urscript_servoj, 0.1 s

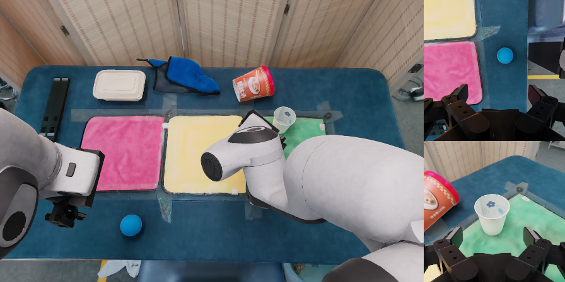R joints -4 22 22 -128 -99 130 94, 602 -188 112, 61 -53 -59, -66 -75 0, 85. L joints -1 -42 0 -153 1 112 45, 330 246 307, 1 1 -100, -100 4 -1, 85. Camera 215 -35 869, 41 4 -91, 5 -100 -2
servoj([-0.0771, 0.3835, 0.3791, -2.2395, -1.7327, 2.2705, 1.6478]) # right
rq_move(0) # right
servoj([-0.0179, -0.7267, -0.0049, -2.6746, 0.0158, 1.9590, 0.7922]) # left
rq_move(0) # left

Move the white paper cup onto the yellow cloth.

servoj([-0.0633, 0.4077, 0.3699, -2.2245, -1.7619, 2.2567, 1.6708]) # right
